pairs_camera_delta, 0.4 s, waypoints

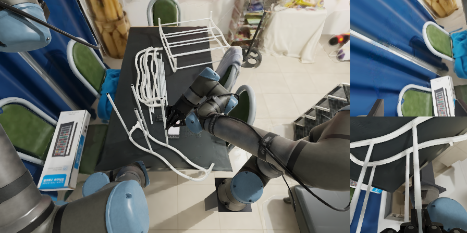R -38 48 821, -58 71 40, 58 70 -42, 9. L -404 -279 438, -53 -13 84, 78 31 54, 88. Camera 972, 0 -52 -86

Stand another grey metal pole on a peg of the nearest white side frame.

R: position x=+1 y=+3 z=+7 rotation rx=-0.1 ry=+0.1 rz=+0.0 grip=-8 | L: position x=+0 y=+0 z=+0 rotation rx=+0.1 ry=+0.0 rz=-0.1
